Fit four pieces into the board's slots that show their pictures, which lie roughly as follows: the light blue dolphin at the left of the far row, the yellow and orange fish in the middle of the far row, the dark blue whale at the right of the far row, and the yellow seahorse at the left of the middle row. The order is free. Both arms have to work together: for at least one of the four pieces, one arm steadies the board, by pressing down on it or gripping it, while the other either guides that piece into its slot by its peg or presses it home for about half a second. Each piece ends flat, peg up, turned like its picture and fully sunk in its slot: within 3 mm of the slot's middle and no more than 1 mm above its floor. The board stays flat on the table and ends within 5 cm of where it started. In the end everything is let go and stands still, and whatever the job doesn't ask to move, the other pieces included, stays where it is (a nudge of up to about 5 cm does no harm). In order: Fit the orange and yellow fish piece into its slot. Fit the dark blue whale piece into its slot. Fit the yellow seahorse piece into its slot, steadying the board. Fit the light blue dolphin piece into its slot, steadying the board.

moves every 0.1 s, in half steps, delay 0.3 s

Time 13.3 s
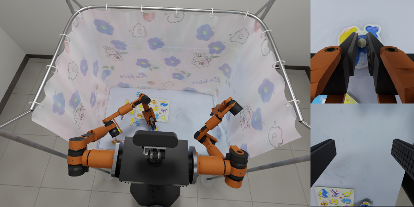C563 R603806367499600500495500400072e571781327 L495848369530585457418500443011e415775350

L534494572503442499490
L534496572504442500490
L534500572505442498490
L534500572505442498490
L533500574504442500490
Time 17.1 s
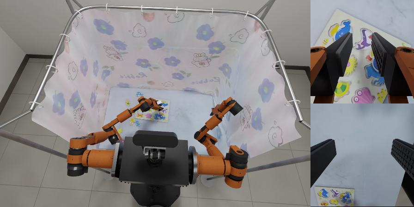C563 R603806367499600500495500400072e571781327 L511837407548585521532506405027e413784340

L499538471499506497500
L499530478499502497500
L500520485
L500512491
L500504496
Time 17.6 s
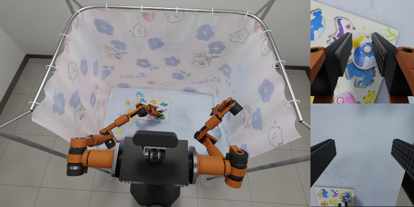C563 R603806367499600500495500400072e571781327 L511847398552584515523503403027e408788335

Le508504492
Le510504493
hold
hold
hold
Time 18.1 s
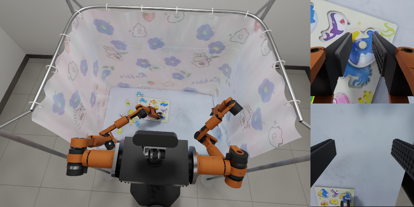C563 R603806367499600500495500400072e571781327 L510850396553584515523503403027e408789333

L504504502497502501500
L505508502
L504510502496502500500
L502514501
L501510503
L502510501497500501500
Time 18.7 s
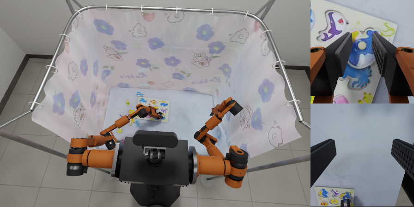C563 R603806367499600500495500400072e571781327 L511852396552584513521502402027e409789334

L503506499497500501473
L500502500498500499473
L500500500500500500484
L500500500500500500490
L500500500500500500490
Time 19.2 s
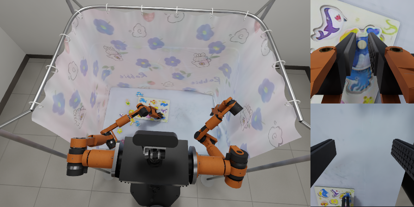C563 R603806367499600500495500400072e571781327 L511854396552585510521499402011e410788335

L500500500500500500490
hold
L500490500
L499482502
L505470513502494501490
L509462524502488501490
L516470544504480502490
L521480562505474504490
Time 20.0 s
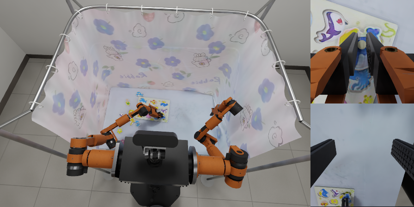C563 R603806367499600500495500400072e571781327 L511851397552585511522499402011e411787335

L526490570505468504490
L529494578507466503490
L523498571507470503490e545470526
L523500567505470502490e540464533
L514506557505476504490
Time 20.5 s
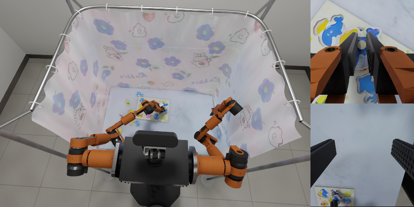C563 R603806367499600500495500400072e571781327 L516846411545586526545503411011e421784338

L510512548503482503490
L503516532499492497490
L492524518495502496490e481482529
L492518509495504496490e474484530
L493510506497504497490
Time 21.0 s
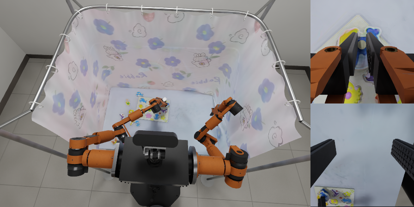C563 R603806367499600500495500400072e571781327 L520848426536585538564507423011e432777343

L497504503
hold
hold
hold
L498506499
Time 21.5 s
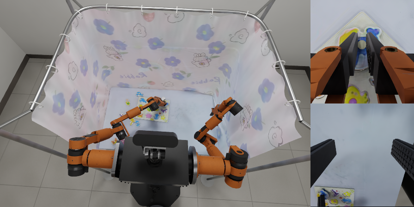C563 R603806367499600500495500400072e571781327 L519852428539585534562503422011e429774347

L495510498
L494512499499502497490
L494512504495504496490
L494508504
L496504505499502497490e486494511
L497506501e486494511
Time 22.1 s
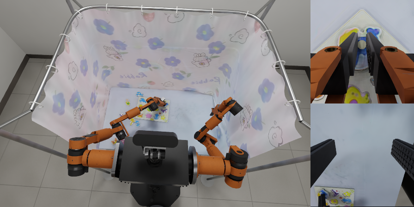C563 R603806367499600500495500400072e571781327 L518853428541585533561502421011e428775347

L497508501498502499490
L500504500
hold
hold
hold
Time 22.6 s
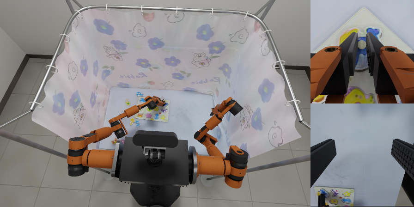C563 R603806367499600500495500400072e571781327 L518854430543585531560499420011e426773350

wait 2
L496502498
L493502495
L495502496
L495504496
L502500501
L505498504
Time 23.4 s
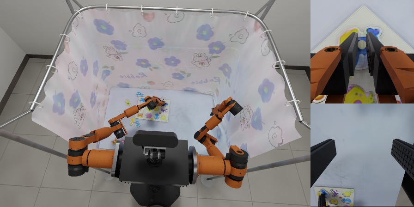C563 R603806367499600500495500400072e571781327 L517855429543585531560499420011e426773349

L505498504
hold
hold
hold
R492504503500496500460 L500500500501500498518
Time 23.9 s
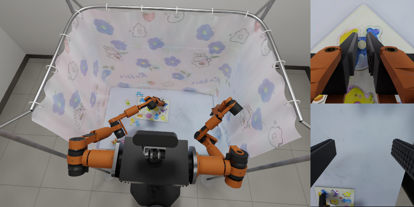C563 R603806367499600500495500400072e571781327 L517855429543585531560499420011e426773349

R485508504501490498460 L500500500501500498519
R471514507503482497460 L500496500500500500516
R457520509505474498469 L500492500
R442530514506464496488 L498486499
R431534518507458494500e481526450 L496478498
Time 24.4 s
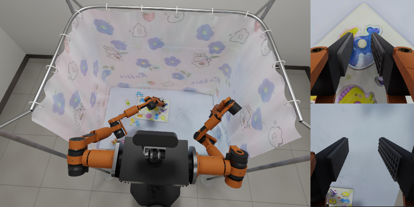C563 R601807368500600501500501400033e570782326 L517856429543585531560499420026e425774349

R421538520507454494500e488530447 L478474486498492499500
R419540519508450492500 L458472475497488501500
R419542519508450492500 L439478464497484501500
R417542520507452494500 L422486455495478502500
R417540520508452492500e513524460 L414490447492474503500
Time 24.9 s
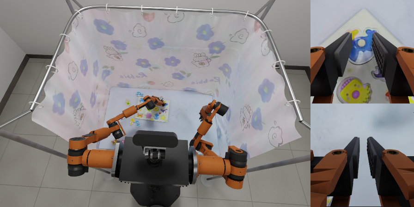C563 R584815373503600508537506407010e563787314 L514849427542585532563498422028e421776348

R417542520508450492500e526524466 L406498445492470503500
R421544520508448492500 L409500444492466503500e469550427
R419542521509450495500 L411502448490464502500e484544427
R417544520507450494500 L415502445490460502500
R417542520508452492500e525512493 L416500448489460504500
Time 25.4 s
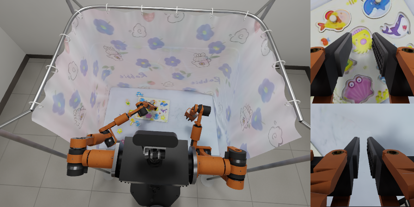C563 R558828379504598519579508440010e562793303 L489847413530589536582495443028e407788335

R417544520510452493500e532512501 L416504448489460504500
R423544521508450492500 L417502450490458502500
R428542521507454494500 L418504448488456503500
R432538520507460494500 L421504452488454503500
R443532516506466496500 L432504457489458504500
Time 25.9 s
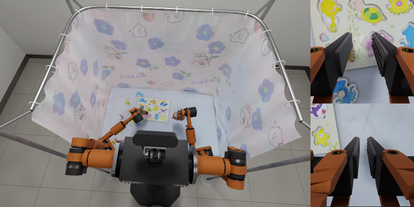C563 R537839384500597526598506479010e565795299 L469846401515592535597493475028e405796320

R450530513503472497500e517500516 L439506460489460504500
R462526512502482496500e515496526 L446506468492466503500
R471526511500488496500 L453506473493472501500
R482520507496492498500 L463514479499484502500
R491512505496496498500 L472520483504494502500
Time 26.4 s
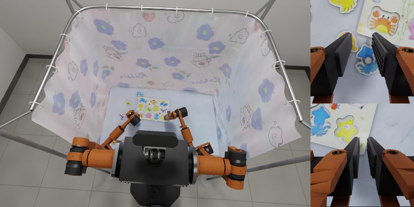C563 R521848388494595529599502513010e566795301 L450848389499596528599497516028e407799310

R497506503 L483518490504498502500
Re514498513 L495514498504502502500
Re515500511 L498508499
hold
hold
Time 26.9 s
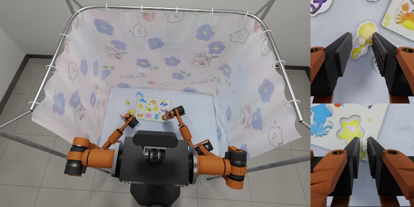C563 R517852389495596528598501517010e566794305 L443852385494596528596498527028e405801304

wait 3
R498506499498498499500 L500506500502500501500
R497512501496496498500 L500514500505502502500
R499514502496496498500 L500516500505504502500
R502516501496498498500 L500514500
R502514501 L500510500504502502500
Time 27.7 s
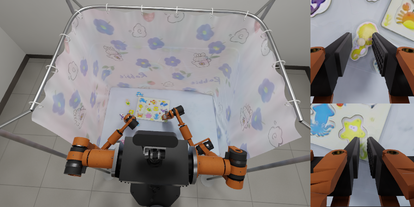C563 R518853389496596526598500518010e568793307 L442853385494595530597498526028e404801303

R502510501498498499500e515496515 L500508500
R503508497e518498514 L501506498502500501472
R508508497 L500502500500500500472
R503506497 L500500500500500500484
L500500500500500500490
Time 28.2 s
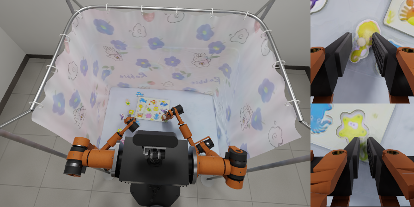C563 R517856389495597524598500521010e569793309 L442856385493594533597499524022e403802300

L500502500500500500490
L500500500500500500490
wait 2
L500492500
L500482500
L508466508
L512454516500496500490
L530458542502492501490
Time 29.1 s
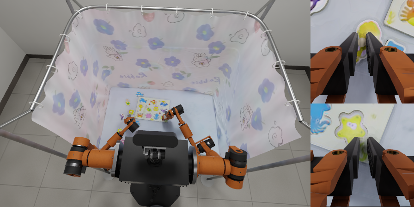C563 R518856390495597524598500521010e570793310 L442855385493594533597499524011e403801301

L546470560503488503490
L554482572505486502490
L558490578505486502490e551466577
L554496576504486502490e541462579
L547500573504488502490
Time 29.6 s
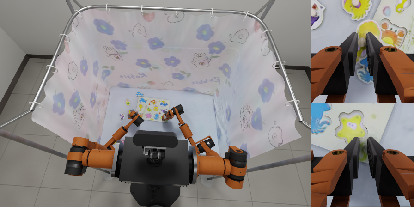C563 R518856390495597524598500521010e570793310 L450847394489594533595500530011e413798311

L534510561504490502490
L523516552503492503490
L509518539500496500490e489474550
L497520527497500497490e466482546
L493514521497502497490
